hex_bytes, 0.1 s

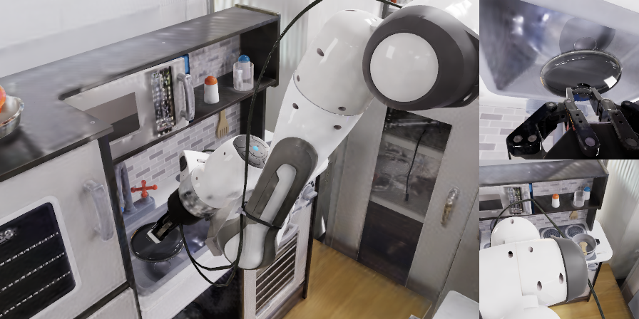R -180 645 721, -59 76 29, -43 1 -90, 30. Camera 737, 0 54 84, 100 1 0

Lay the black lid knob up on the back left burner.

7CE7677A78367FA83DFFE
